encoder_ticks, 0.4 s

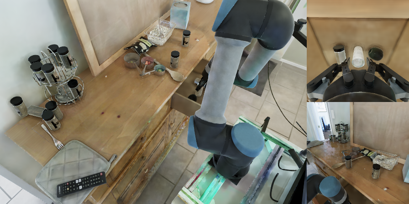R joints -244 -55 125 -164 -75 106, 389 -359 110, 26 5 -96, -17 99 0, 57. Camera 3 480 1054, 42 -46 -78, -73 -68 0
-734,1420,3475,179,1190,3256,57

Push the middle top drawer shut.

-749,1361,3486,230,1191,3241,57
